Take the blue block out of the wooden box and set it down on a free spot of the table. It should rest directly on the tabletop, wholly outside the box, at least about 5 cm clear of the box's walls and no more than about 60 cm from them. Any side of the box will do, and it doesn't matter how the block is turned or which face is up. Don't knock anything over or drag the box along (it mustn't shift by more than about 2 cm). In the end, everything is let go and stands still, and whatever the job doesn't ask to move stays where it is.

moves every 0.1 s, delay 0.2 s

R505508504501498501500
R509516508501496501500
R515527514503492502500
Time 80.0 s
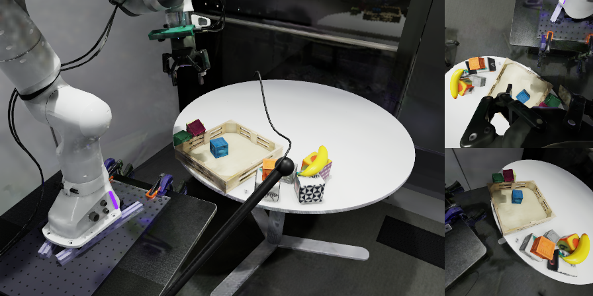C534 R473623514509595470406518528088e401523441

R520537518504489503500
R520535515504489503500
R520537515505487504500
R520538516506484505500
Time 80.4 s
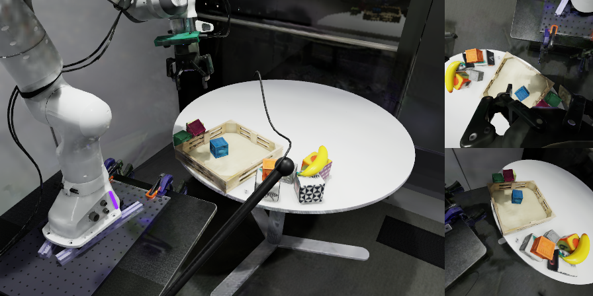C534 R476630518510596473404516522088e404522445

R520538517506483505500
R518541518507482506500
R518543519508481506500
R515539517507482506500
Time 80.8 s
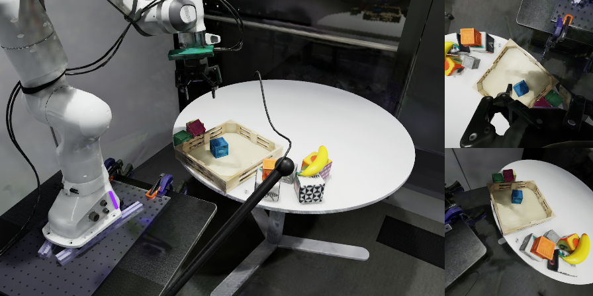C534 R483640522510597478401512509088e409523452

R515540516507482506500
R515541517508481506500
R515539516507482505500
R516541515507483505500
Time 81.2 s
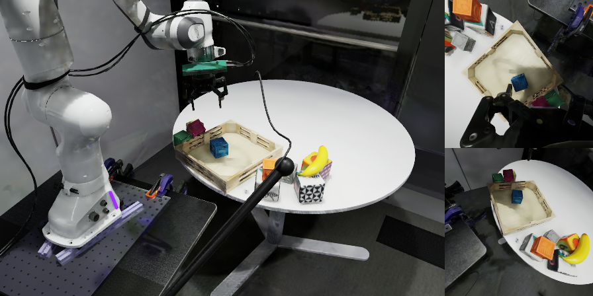C534 R487652527507599486401506491088e415524460

R517542515507483505500
R519542516507484504500
R518533513505488503500
R517529512504490502500
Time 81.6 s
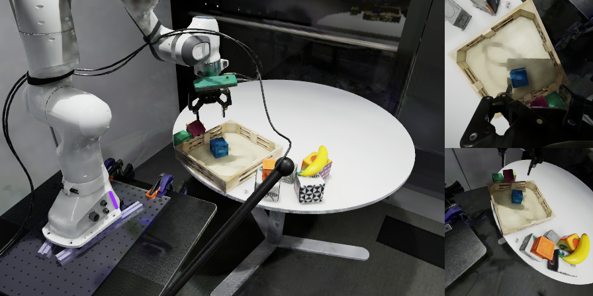C534 R490664531503600494403501475088e421527468

R514525512504492502500
R512522512504492501500
R510520511503493501500
R509516510503495501500
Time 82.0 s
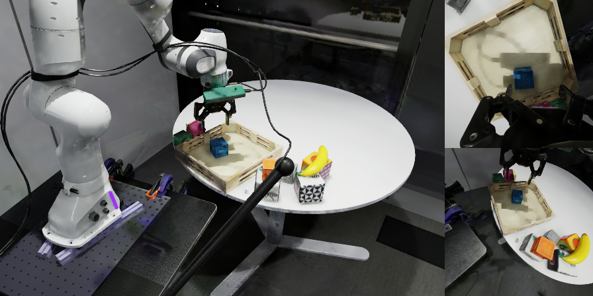C534 R493673533501600497406500466088e427530476

R508513509503496501500
R507511508503497500500
R507510508502498500500
R506510507
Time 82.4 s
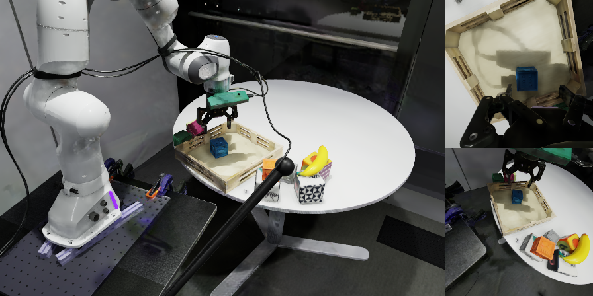C534 R495678535500600498407499462088e430533479

R506510508
R506508507
R505505506
R504502505
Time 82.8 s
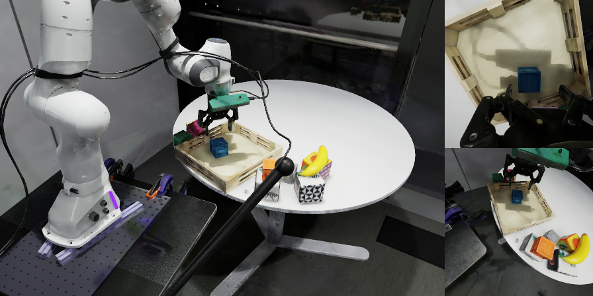C534 R496681535500600498408499462088e432535481

R504500505503499500500
R503500505503499500500
R503500505
R503500503
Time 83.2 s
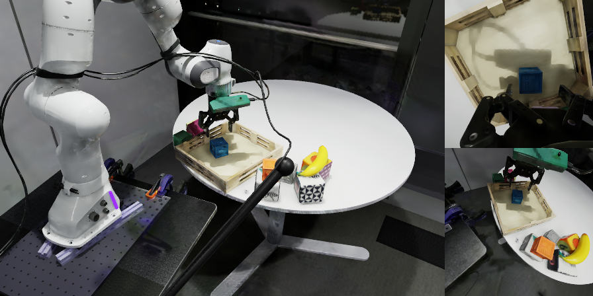C534 R496682536500600498408499462088e433535482

R502500502
hold
hold
hold
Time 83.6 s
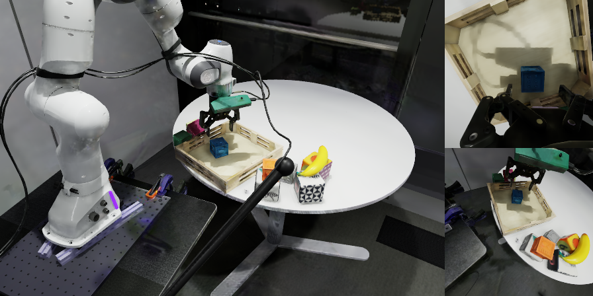C534 R497682537500600500408500461088e433535482

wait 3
R499508502500498500500
R499517503500496500500
R498526504500496500500
R499531504499496500500
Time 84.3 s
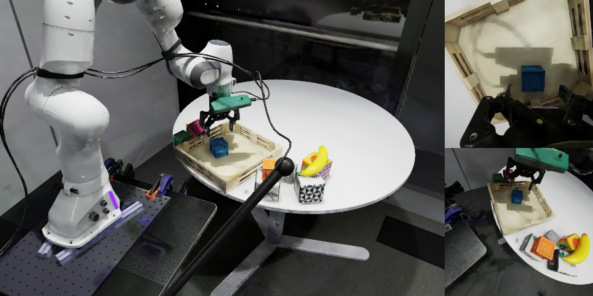C534 R497683537500600500408500460088e434536483

R500526503
R501522502
R502518502
R502515502
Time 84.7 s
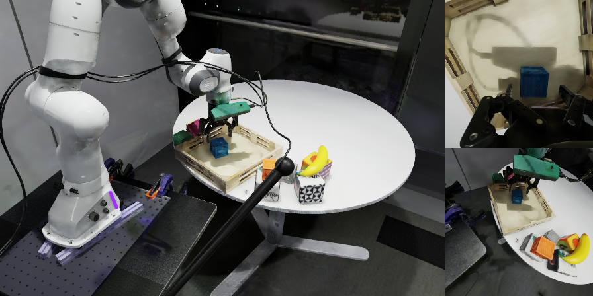C534 R496691538500600500410499457088e437539487

R502512501
R501511501
R501510501
R501510501
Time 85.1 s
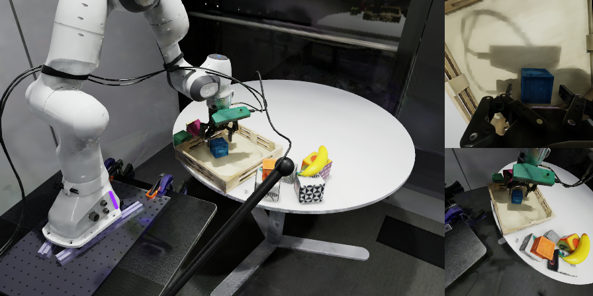C534 R496695538500600499410499456088e439542489

R501508501
R501507501
R500506501
R500504501501500500460
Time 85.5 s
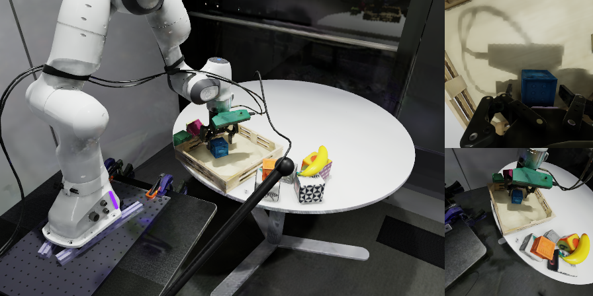C534 R496698538500600499410499456088e440544490

R500502500501500500460
R500500500500500500460
R500499499500500500460
R500499500500500500460
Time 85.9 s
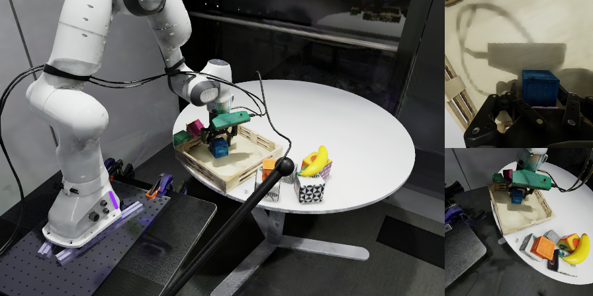C534 R496699538500600500410500457071e441545491

R500499500500500500460
R499500499500500500460
R499500499500500500460
R499500499500500500460
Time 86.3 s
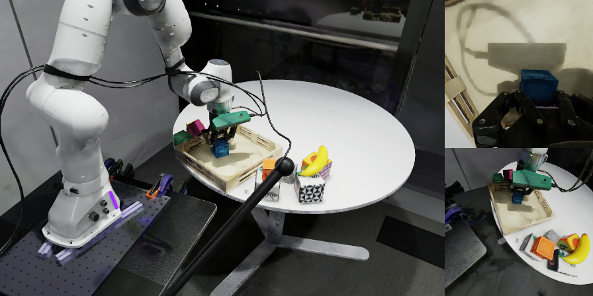C534 R496699538500600500410500457048e441545491

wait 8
R499490499
R499480499
R499464503
R498448506
R496436517
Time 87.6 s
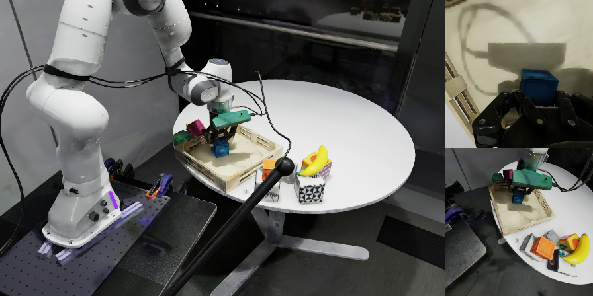C534 R497698539500600501410501457048e440544490

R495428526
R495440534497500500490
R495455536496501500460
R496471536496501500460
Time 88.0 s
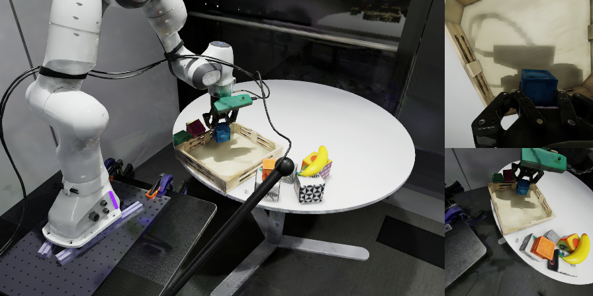C534 R498683547500600504411501455048e436539486

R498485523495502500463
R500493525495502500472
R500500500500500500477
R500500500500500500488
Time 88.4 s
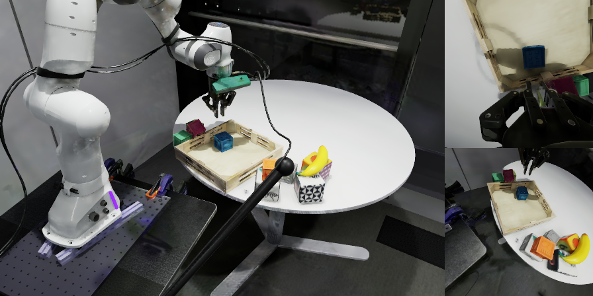C534 R496673559500600504411502455018e432537486

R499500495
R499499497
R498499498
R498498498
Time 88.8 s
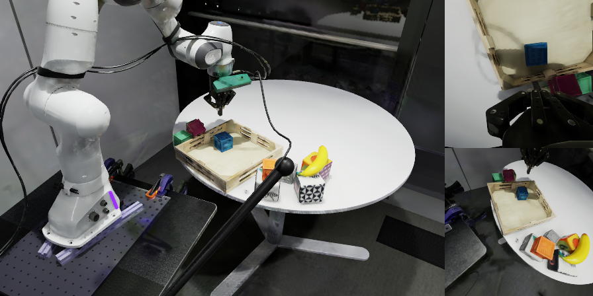C534 R497673560499600505411502455000e433538487

R498498497
R498498497
R501500488499499500540
R504501479499497500540
R506506471498495500540
R507509468498494499540
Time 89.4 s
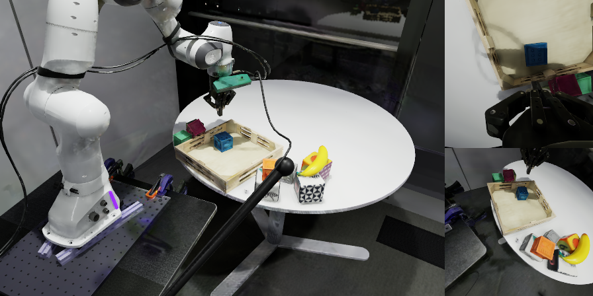C534 R497673560499600504411501454008e433538486

R505515471498493499540
R503519475498493499540
R501525481497492498540
R501530487497492498540
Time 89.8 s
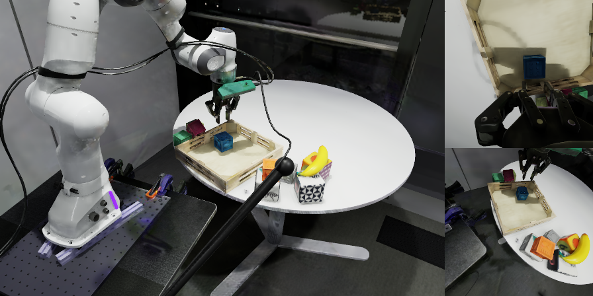C534 R499677552499600503414500450043e435538485

R501534492497493498532
R502535495497495499523
R502526497498496499514
R503523498498497499505
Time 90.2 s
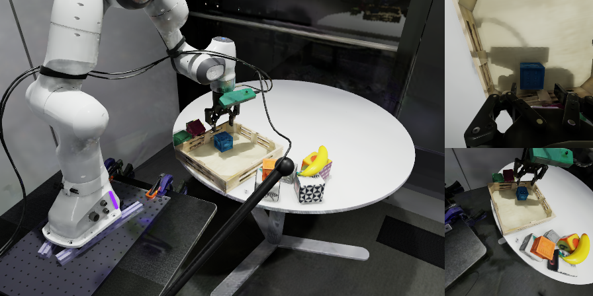C534 R499684548499600501417500445079e437540487

R505519500
R505518501
R505516501
R505514501
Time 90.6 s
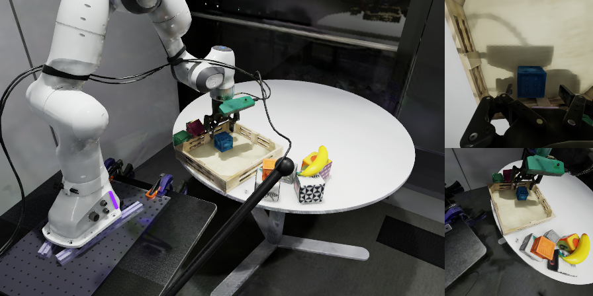C534 R499691547499600500418499443088e440543490

R505513501
R506512502
R505512502
R505511501
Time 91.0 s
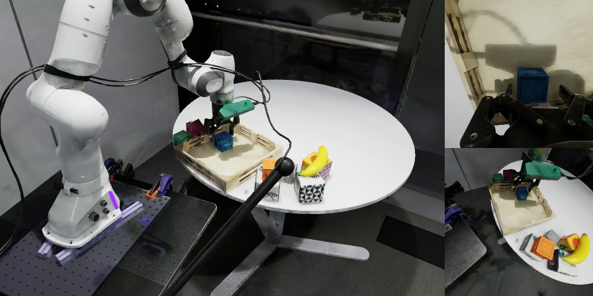C534 R499695547499600500418499443088e441545492

R505511501
R505508501499499499460
R505505501500499499460
R504503501500499499460
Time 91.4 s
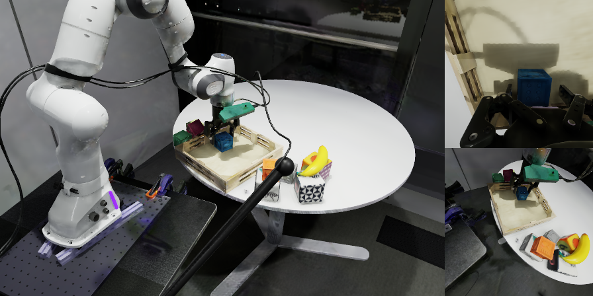C534 R499697547499600500418499443087e442547493

R504502501499499499460
R503502501499499499460
R503503500499499499460
R502503500499499499460
